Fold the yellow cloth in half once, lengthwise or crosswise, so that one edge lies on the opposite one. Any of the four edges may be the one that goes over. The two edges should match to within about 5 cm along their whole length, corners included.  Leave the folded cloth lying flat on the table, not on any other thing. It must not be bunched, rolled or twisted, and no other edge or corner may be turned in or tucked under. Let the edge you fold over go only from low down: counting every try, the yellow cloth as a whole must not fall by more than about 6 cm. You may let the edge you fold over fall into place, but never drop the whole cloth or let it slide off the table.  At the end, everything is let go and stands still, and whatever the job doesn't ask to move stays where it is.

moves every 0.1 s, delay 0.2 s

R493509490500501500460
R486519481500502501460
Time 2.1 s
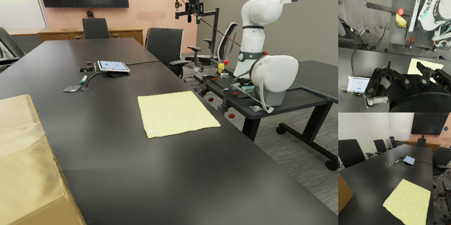C531 R533527537507600505543501410084e645434523

R480527471499503501461
R483524474499503501472
R482526472499504501482
R480527471499504501492
R478530467499505502500
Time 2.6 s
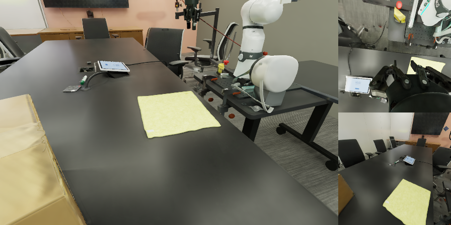C531 R529533531506600504542501409046e641432523

R483524474499504501500
R483526473499504501500
R481527472499504501500
R478531468499505502500
R483525474499504501500
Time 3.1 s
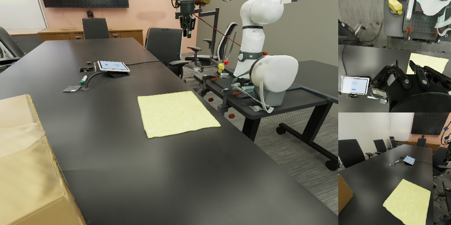C531 R523542522505600504539501408042e630429522

R483527474499504501500
R482528473499504501500
R478531469498505501500
R483524475499504501500
R481526475499504501500
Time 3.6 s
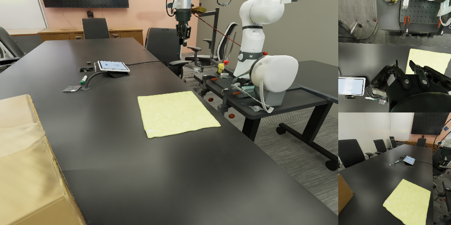C531 R517552513504600503536501407042e619427519

R478527474499505501500
R475530470499505501500
R479524476499504501500
R479527475500504501500
R478530474499505501500
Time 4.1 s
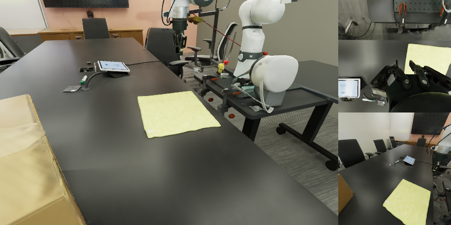C531 R512562504502600501533500405042e606426515

R476533471499505501500
R480527477499504500500
R479529477500504500500
R478532475499505501500
R476536472499505502500
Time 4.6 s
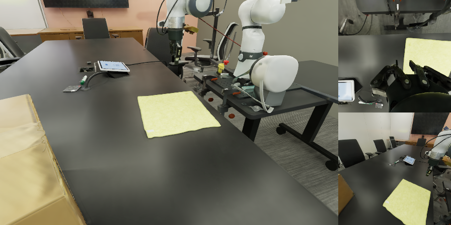C531 R506573496502600501529500404042e591429509

R481529477499504501500
R482532478
R481534477
R480536476
R483531479
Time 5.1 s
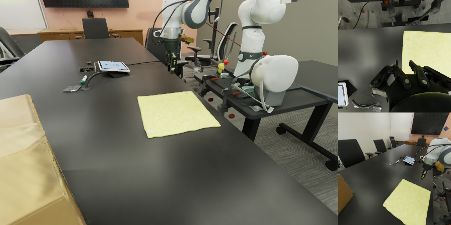C531 R501582489501600500527500404042e580433504

R485530482
R486526485
R487523487
R489521488
R491518489
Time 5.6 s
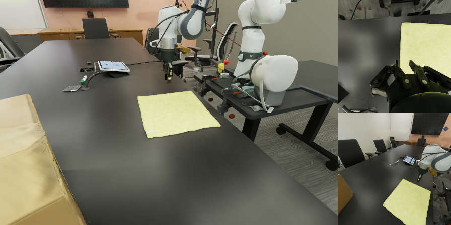C531 R497593483501600500527500404042e570439499

R492515490
R493512491
R493511492
R494510492
R494511492
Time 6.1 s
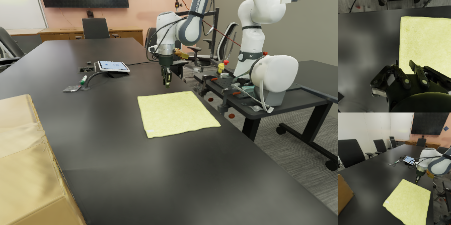C531 R495599481501600500527500404042e565443496

R495508492
R496506493
R496503494
R497502495
R497501495
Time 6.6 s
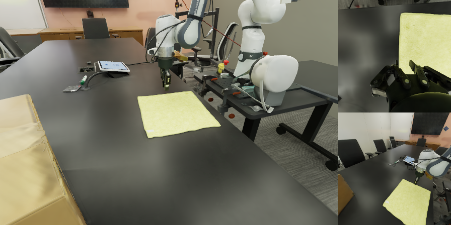C531 R494601480501600500527500404042e562445495

R497501495
R498501496
R499501497
hold
hold
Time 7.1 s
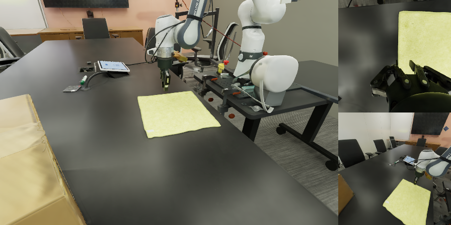C531 R494601479500600500525500403042e562446495

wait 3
R499502503
R499504505
R499507506
R498507507
R498508507
R498509506
R498510505
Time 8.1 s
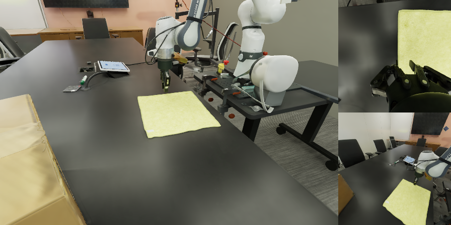C531 R494603479500600500525500403042e561447494

R498510505
R498511504
R498511504
R498511503
R498511503
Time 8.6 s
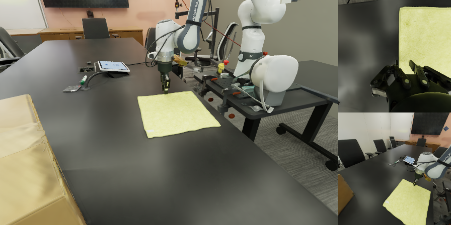C531 R493606480500600500524500403042e559449494

R498511502
R498511502
R499511502
R499511502
R500500500500500500500
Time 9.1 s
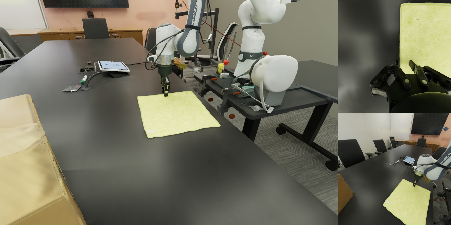C531 R493610480500600501524501403042e557451493

hold
hold
hold
R501500500500500500460
R501500500500500500460
R501501501500500500461
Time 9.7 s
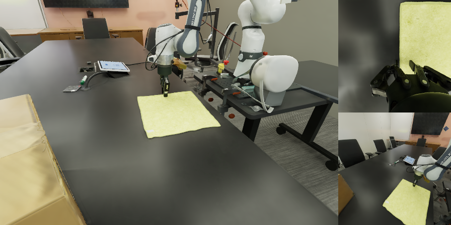C531 R493610480500600500524500403039e556452493

R503502503500500499471
R504503503500500499481
R504503502500500499491
R504503502500500499491
R504503501500500499491
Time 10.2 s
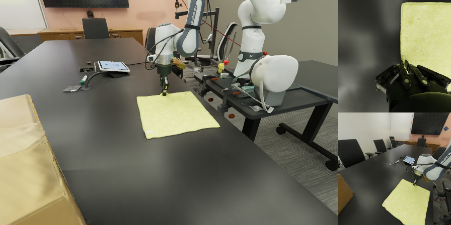C531 R492610479499600500524500403009e557451493

R504502501
R503502501
R503502501
R503502501
R503491500
R503480500
R505457492
R507435485
R510419472
R510431478
R514432474
R518439468
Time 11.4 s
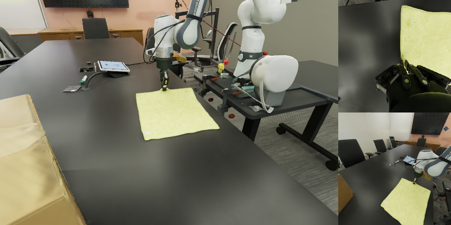C531 R493598474500600499523499403009e563445494

R519440458
R516453468
R511467483
R505480498
R502487507
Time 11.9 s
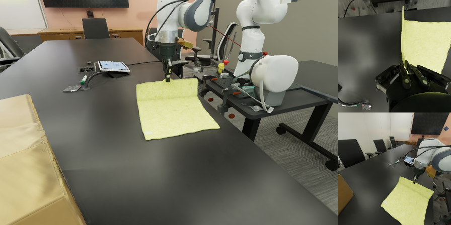C531 R497581459500600498524498403009e576437494

R501489508
R501489508
R501489506
R501491503
R502494501
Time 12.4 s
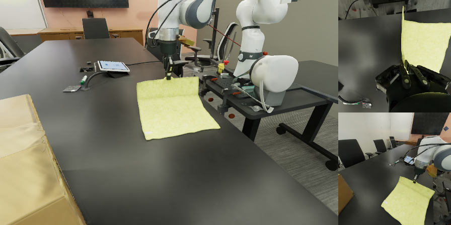C531 R498578460500600500524500403009e578435495

R502497499
hold
R500502499
R499502499
R499502499
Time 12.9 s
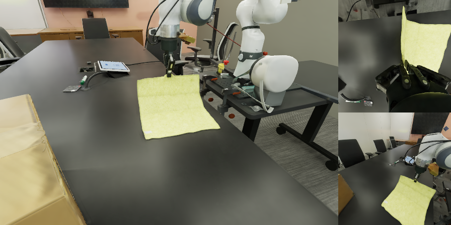C531 R499576460500600500524500403009e580434496

R498502499
R498502499
R498502499
R498502499
R498502499
R498502499
R498502499
R498501499
R498500499
R497500499
R497500499
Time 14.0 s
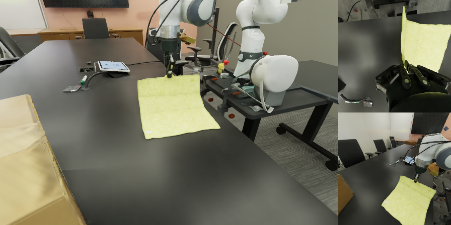C531 R499577460500600500524500403009e580434496

R500494485
R504488472
R508483460
R509485467
R510486466
R511488465
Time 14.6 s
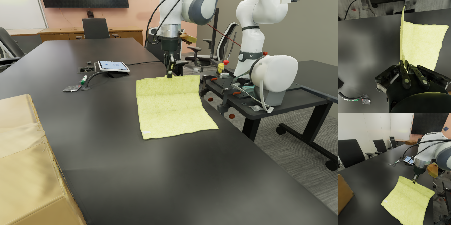C531 R500574451499600499524500403009e581435494

R512488461
R510491468
R510496466
R510501464
R510504459
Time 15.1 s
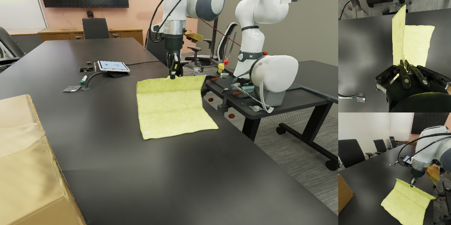C531 R503571438499600499524499403009e582435491

R508504467
R508508466
R508512465
R509515461
R507513468
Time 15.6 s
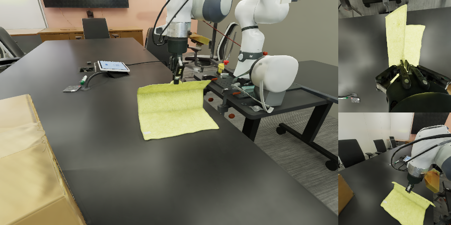C531 R506572423499600499524499403009e581437485

R507517468
R506521467
R506525464
R505521470
R504527471
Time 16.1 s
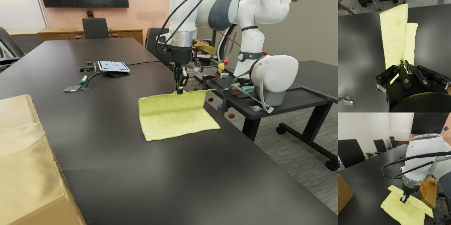C531 R510578411499600500524500403009e577442478

R503531472
R503536470
R502530475
R501534477
R500537479499501500491
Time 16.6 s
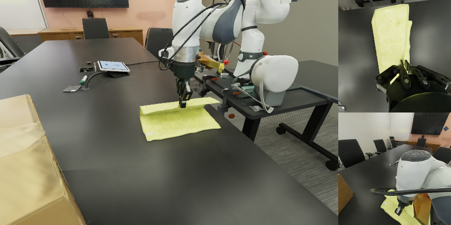C531 R513589401500600501524501403009e574450470

R499532482
R499534485
R499534487
R499530490
R499527492
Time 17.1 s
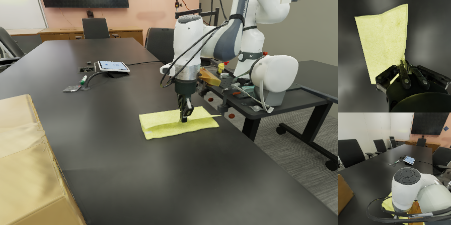C531 R513601396500600501523501403009e570458464

R498520493
R498514494
R498507495499501501533
R499503496499501501533
R499501497499501501532
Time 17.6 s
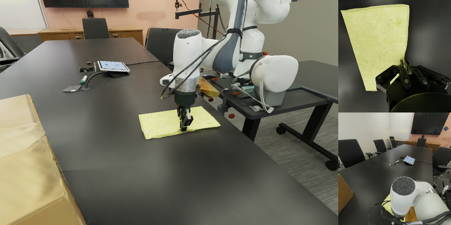C531 R513608395500600501523501403009e568463460

R500500497499500501522
R499500498499500500513
hold
hold
hold
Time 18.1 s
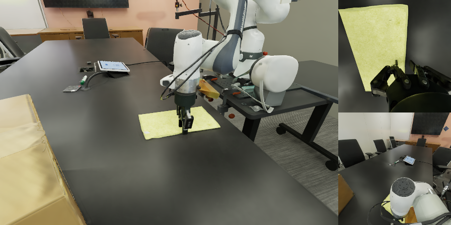C531 R513608394500600501523501403042e568463460

hold
hold
hold
hold
hold
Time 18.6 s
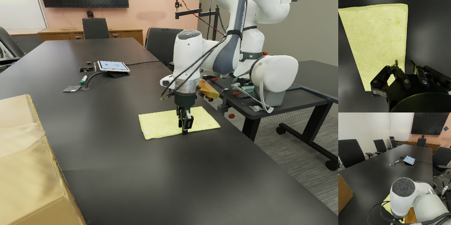C531 R513609394500600500523500403042e568464460

R500488500500500500540
R501475500500500500540
R502453500501500500538
R503434502501500500529
R506423506502500499520
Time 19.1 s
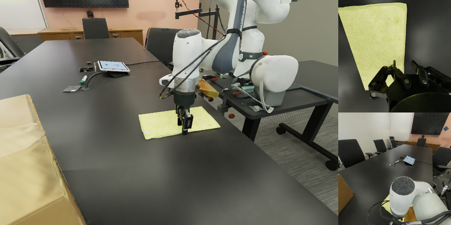C531 R512607393499600499522499403060e568462461

R509419509502500499510
R512441512503500498500
R514465514503500498500
R515486515503500498500
R514498514503500498500
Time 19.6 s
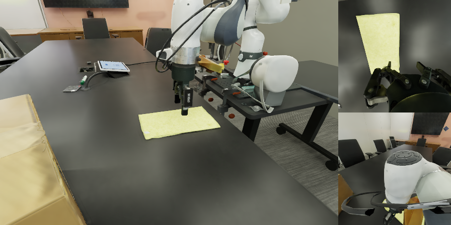C531 R510583390498600498522499403084e573452467

R513500513502500498500
R511498511
R509495508
R506494505
R504494503
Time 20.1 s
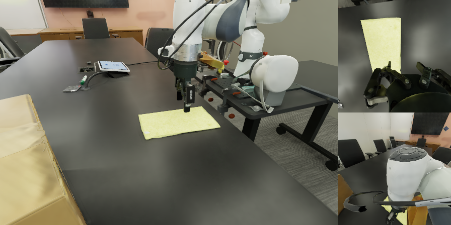C531 R512583393499600500522500403084e575450469

R503496501
R502499500
hold
R500502498
R500502498
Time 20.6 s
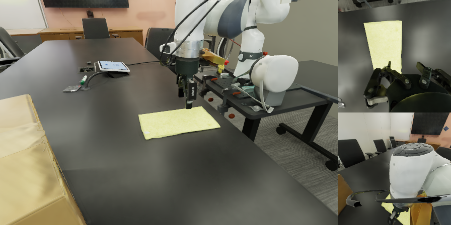C531 R513581394499600500523500403084e576448470

R499502498
R499502498
R499502498
R499502498
R499502498
R498502499
R498502499
R498501499
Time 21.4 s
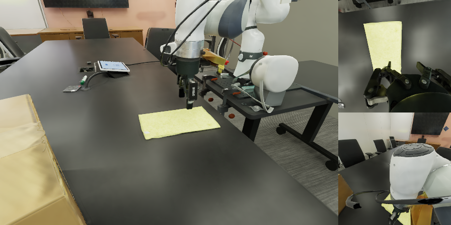C531 R514581394500600500522500403084e576448470

R497501499
R497500498
R498500498
R498500498
R498500498
R499500498
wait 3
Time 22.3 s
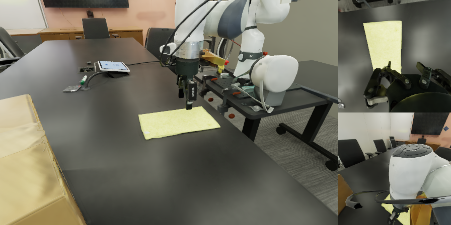C531 R513581394500600500522500402084e576449470

hold
hold
hold
hold
hold
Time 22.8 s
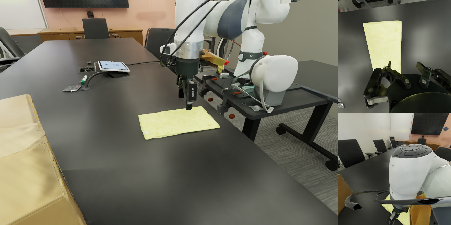C531 R513581394500600500522500403084e576449469

hold
hold
hold
hold
hold
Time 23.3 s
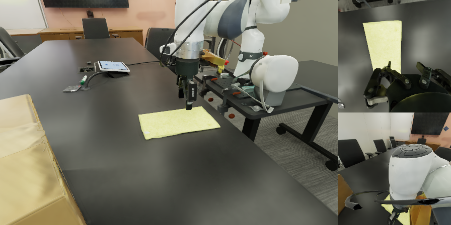C531 R513581394500600500522500403084e576449469

hold
hold
hold
hold
hold
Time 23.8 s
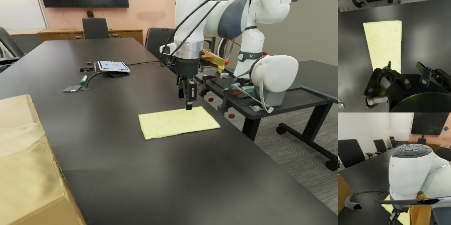C531 R513581394500600500522500403084e576449469

done
